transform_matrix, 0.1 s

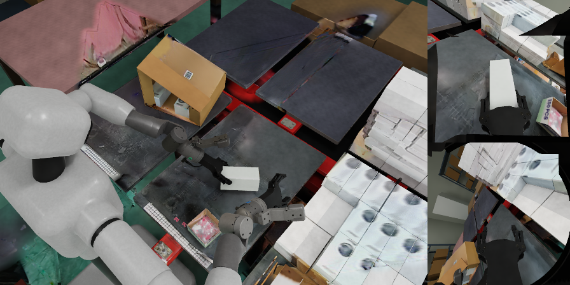R 486 -395 207, 92 -7 -38, -34 -60 -73, 72. L 468 -182 63, 36 -72 -60, -74 -61 28, 66. Camera -46 -560 1176, 43 38 -82, 67 -75 0
right matrix: 0.174 -0.344 0.923 0.486 -0.800 -0.595 -0.071 -0.395 0.574 -0.726 -0.379 0.207; gripper: 0.072
left matrix: 0.568 -0.743 0.356 0.468 -0.344 -0.606 -0.717 -0.182 0.748 0.284 -0.600 0.063; gripper: 0.066

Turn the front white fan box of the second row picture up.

left matrix: 0.666 -0.682 0.303 0.466 -0.245 -0.583 -0.774 -0.171 0.705 0.441 -0.556 0.068; gripper: 0.025
